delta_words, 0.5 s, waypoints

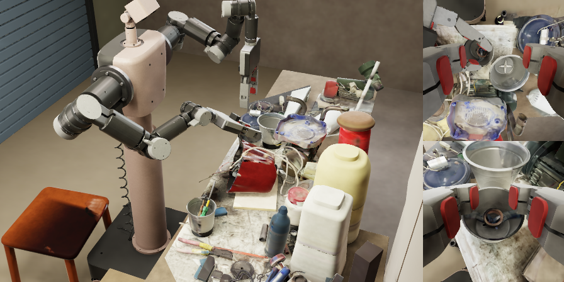R 184 1196 1825, 66 57 48, 59 0 -81, 55. L 162 1056 1869, 2 100 6, 40 -6 91, 100. Camera 1310, 0 56 83, 100 0 0

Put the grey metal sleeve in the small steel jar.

R left 7 up 33 near 5 tipaway 0 open 14 L right 0 tipaway 0 close 1
